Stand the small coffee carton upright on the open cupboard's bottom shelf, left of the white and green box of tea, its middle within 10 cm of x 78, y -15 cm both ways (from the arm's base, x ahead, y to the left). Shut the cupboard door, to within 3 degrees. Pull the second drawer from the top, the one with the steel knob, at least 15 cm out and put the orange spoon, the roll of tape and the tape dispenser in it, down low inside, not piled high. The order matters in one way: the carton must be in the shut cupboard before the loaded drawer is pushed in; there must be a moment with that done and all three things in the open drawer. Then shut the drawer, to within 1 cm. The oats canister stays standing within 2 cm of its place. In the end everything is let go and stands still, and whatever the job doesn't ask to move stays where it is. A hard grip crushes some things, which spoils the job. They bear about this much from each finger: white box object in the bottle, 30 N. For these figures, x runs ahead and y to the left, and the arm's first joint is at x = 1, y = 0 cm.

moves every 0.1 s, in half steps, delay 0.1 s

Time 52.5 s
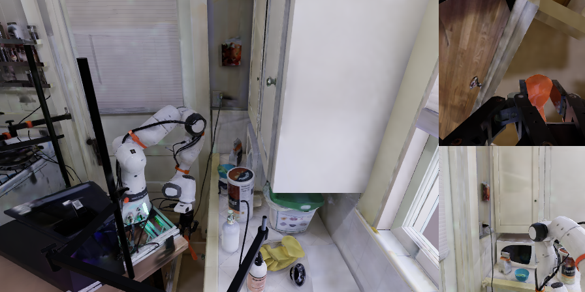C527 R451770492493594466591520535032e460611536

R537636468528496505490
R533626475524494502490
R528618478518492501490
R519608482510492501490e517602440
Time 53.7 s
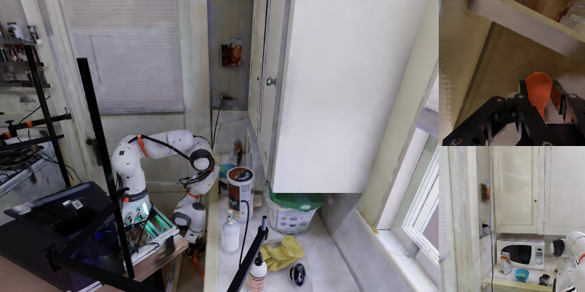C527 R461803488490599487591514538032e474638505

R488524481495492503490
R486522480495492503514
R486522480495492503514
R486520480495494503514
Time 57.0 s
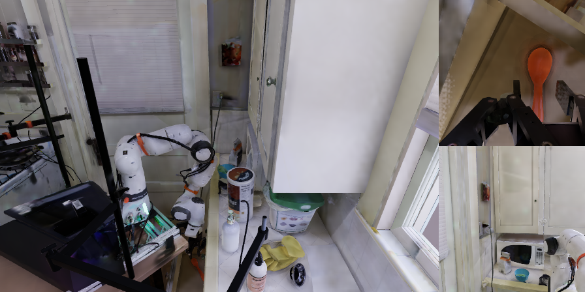C527 R461794488492597476586519547045e470631520

R473318598477492511522
R470318604482506508519
R467320605486518505510
R462324608491528502500
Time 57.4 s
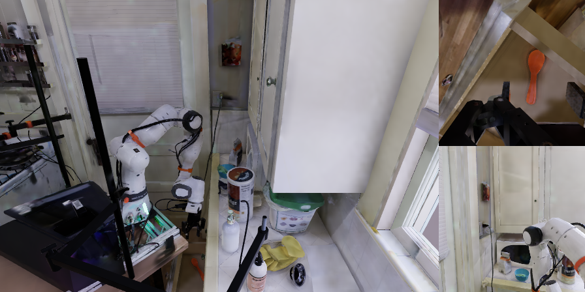C527 R458771501490593464582529550067e449608548

R460328609494536499500
R459330613497540497500
R456334615499542498500
R470338610500540492500
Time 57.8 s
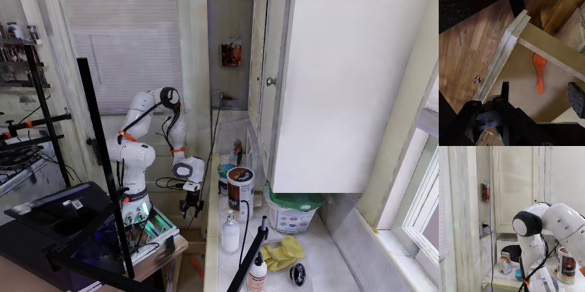C527 R454748516485591462588530537068e420586555

R483342601500538485500
R509350585501536473500
R527356573503532466500
R556366555504528453500
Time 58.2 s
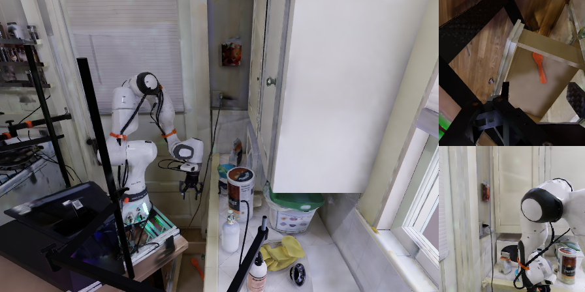C527 R455726529487592463595522522068e399569545

R579374545502526443500
R614380531501522430500e361506485
R645378522498516417500
R677374512495512404500
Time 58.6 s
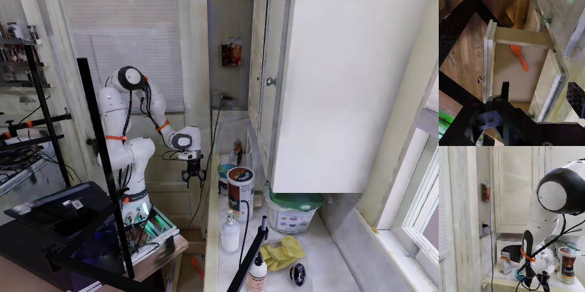C527 R464710533504594466600499509068e386562535

R690368507495512398500
R694376502502514402500
R692384499511512408500
R690410492525512420500
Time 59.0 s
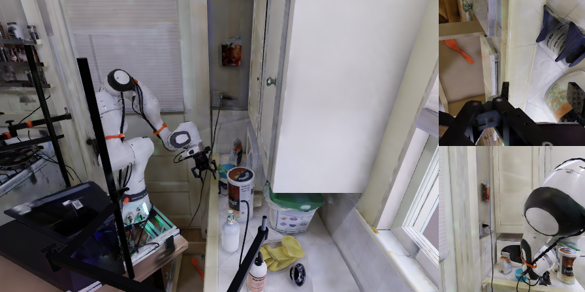C527 R487697530539585464591459503068e375570543

R687432486535512428500
R675458487537508445500
R664474490536506457500
R649492507527500476500
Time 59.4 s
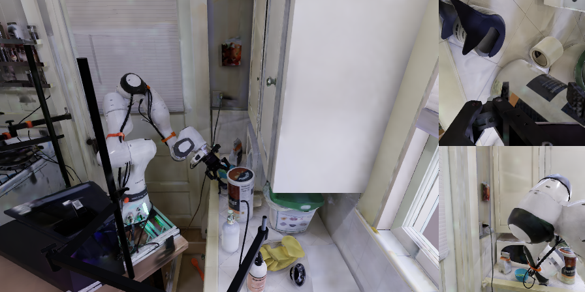C527 R510690520563571469573432493068e387577554

R639502523518496488500
R628508531507492498500
R620512532498490501500
R602508536495490503500
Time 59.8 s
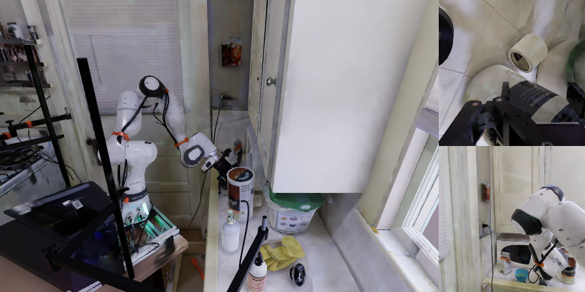C527 R527693514565570470570430489068e409579554

R586506534491490502500
R563500535494492500500
R548496539496492499500
R535494540496492499500
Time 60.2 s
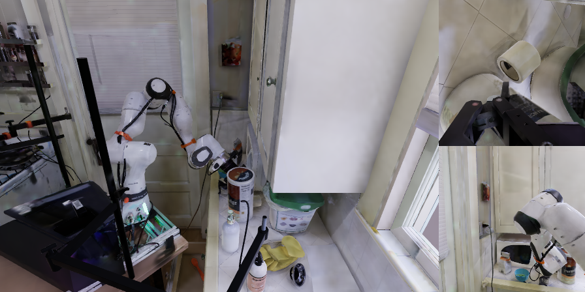C527 R534695513565570470571430491068e416581554

R531492541498494500500
R531492539498494500500
R531490539499494498500
R528490534
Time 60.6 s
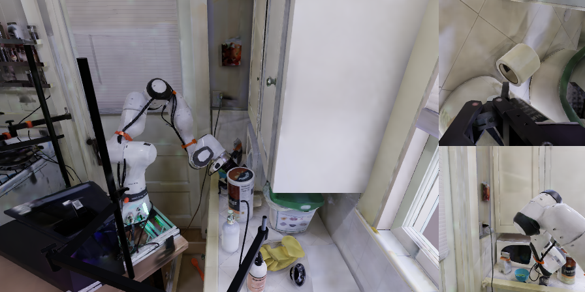C527 R535695514565570470572431493068e417582554

R519492521
R508498510
hold
R497500497
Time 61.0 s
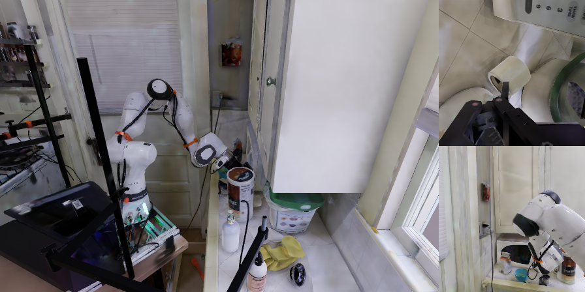C527 R538694518566569471571430495068e417583555

R494500499
R496498499
R496498499
R496498499
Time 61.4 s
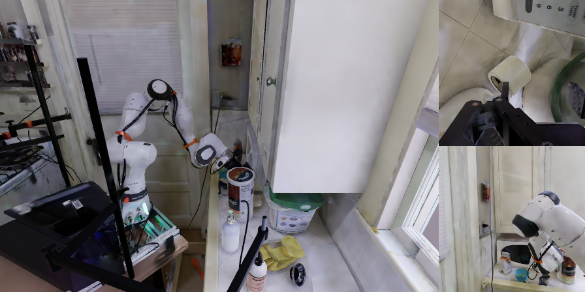C527 R538694518566569471571430494068e417584556

R496498499
R496498499
R494500499
R494500499
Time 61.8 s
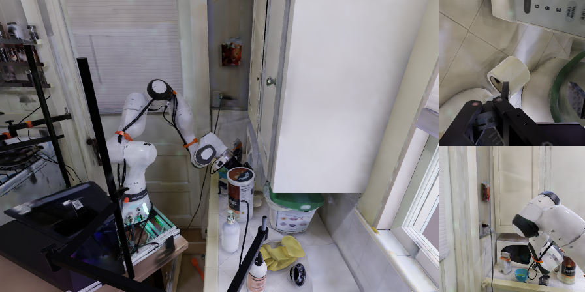C527 R538694518566569471571429494068e416584556

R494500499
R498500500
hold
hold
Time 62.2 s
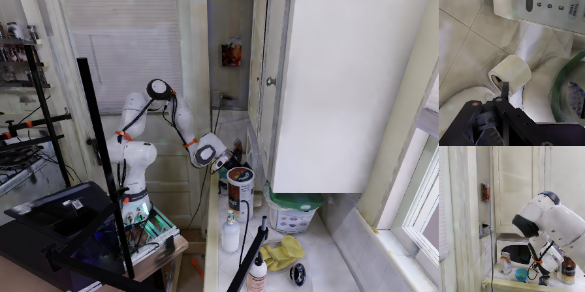C527 R538694518566569471571430495068e416584556

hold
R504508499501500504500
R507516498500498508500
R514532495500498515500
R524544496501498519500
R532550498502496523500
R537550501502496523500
